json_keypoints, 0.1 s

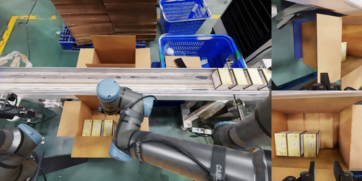R 271 23 106, 1 9 -100, 1 -100 -9, 34. L 271 475 15, 0 -68 -73, 0 -73 68, 0. Camera 99 -99 802, 40 0 -92, 1 -100 0
{"right": {"points": [269.4, 11.8, 225.1, 270.3, 49.7, 108.0, 270.8, -4.2, 103.1]}, "left": {"points": [271.0, 556.3, 102.4, 271.5, 467.2, 21.4, 271.4, 482.1, 7.6]}}

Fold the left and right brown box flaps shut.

{"right": {"points": [271.5, -80.7, 216.8, 272.5, -44.8, 101.9, 272.7, -64.3, 97.5]}, "left": {"points": [271.0, 552.0, 77.6, 271.5, 460.7, -1.0, 271.4, 475.0, -15.0]}}
